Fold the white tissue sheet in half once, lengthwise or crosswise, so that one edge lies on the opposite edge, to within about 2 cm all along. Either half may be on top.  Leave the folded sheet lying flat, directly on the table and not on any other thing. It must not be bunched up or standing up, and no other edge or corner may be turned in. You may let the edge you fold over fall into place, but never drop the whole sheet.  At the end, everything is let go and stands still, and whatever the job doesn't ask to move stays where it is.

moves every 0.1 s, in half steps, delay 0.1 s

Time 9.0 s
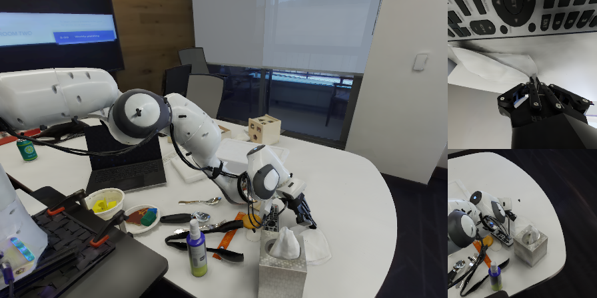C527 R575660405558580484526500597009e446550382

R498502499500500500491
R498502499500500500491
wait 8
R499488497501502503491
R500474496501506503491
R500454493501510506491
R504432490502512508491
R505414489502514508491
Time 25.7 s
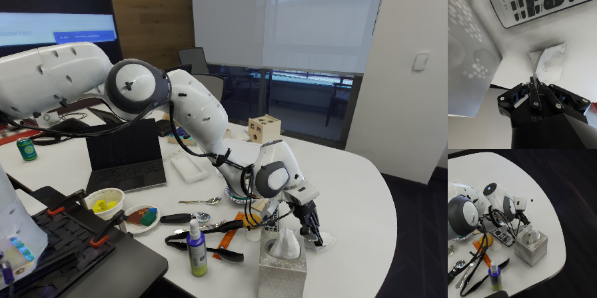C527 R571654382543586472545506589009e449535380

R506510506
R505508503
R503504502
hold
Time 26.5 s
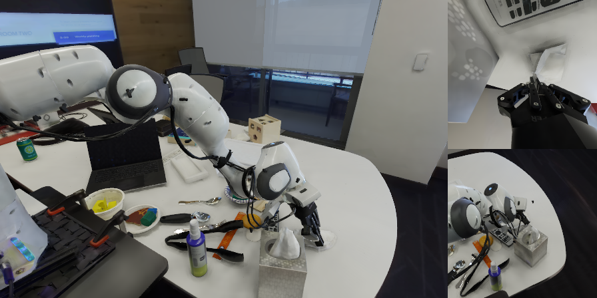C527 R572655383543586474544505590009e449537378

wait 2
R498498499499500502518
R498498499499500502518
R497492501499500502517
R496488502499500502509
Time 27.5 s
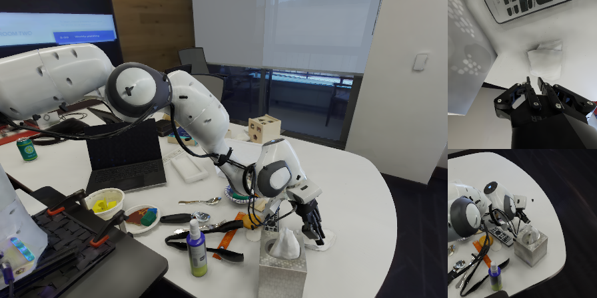C527 R573652385544586475543504590026e449534379

R471376569509500508500
R464382569508502510500
R459422543504502512500
R461458518503504511500
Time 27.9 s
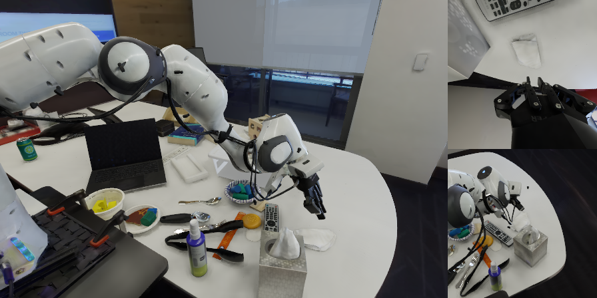C527 R574635396545587481541499591026e448523381

R464486497501504510500
R471502486499504509500
R475504487498504506500
R479500492498504506500
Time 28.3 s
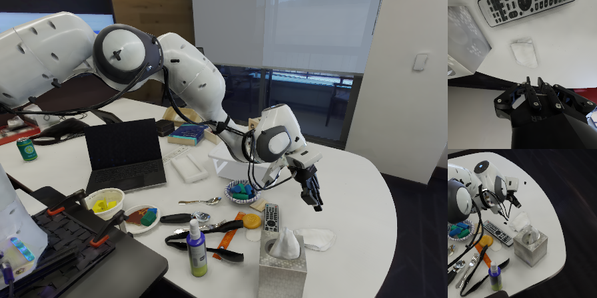C527 R572632398543588481541499591026e446518382

R483494494
R487492499
R492492502
R494496501
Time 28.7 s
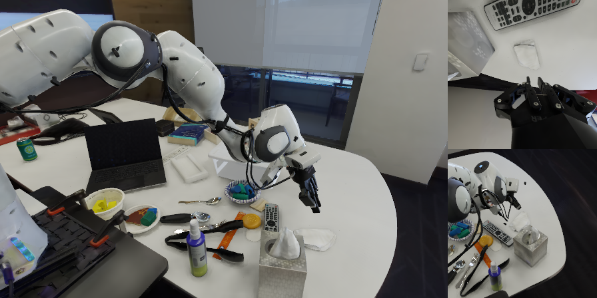C527 R570632397541589480542501591026e446517382

hold
hold
R504504498
R506502499
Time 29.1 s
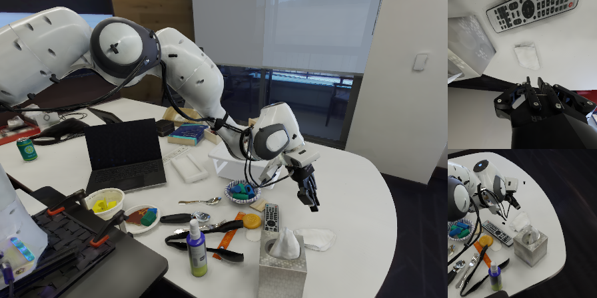C527 R569631397540589480543501590026e446516382

R506502499
R507502500
R507502500
R507502500
R507502500
R507502500
R507502500
R507500500
R504502500
R504502500
R503502499
hold
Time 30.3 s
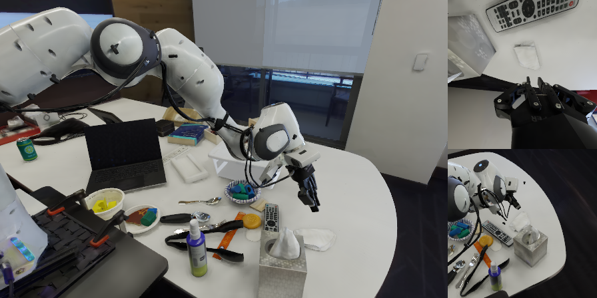C527 R570631397540589480543501590026e446516382

hold
hold
hold
hold
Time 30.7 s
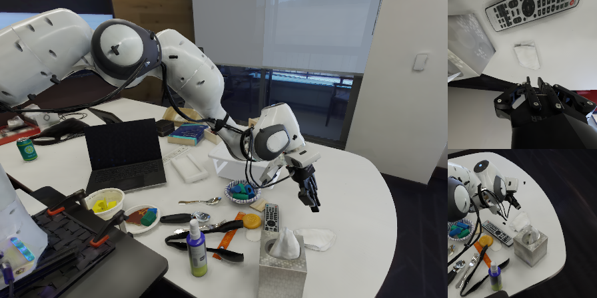C527 R570631397541589480543501590026e446516382

done
